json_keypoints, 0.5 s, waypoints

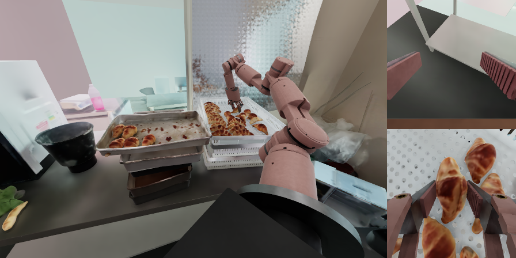R 458 -871 231, -4 -52 -85, -100 7 1, 41. L 571 466 -172, 73 3 -68, 3 -100 -1, 81. Base. Head -44 29. Camera 37 -34 567, 63 -61 -49, -70 -72 0
{"right": {"points": [463.0, -808.8, 333.7, 488.5, -873.2, 231.0, 427.4, -868.8, 231.3]}, "left": {"points": [483.0, 462.2, -90.7, 572.6, 415.7, -173.0, 569.2, 516.9, -171.5]}, "base": [0.0, 0.0, 0.000], "head": [-0.772, 0.499]}

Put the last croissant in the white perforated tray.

{"right": {"points": [461.8, -810.1, 343.2, 493.9, -875.1, 240.7, 420.3, -869.8, 240.8]}, "left": {"points": [482.9, 462.3, -90.8, 572.5, 415.8, -173.0, 569.2, 517.0, -171.5]}}
